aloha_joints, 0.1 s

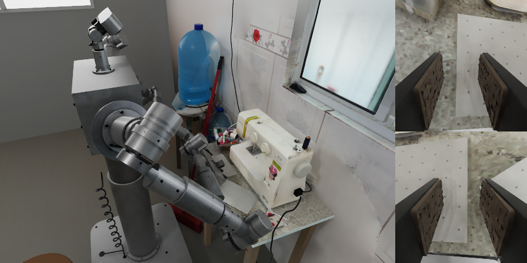R joints 133 -85 -144 -109 8 87 87, 361 -101 30, 64 14 -76, 1 -98 -17, 30. L joints 54 96 -15 -102 9 88 -105, 362 62 31, 65 -13 -75, 0 -99 17, 29. Camera -45 -804 821, 31 77 -56, 93 -38 0
[0.938, 1.668, -0.254, -1.778, 0.164, 1.543, -1.837, 0.37, 2.315, -1.483, -2.514, -1.897, 0.139, 1.519, 1.517, 0.38]

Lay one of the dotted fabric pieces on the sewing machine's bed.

[0.943, 1.669, -0.247, -1.760, 0.169, 1.527, -1.846, 0.36, 2.308, -1.483, -2.528, -1.886, 0.124, 1.499, 1.527, 0.36]
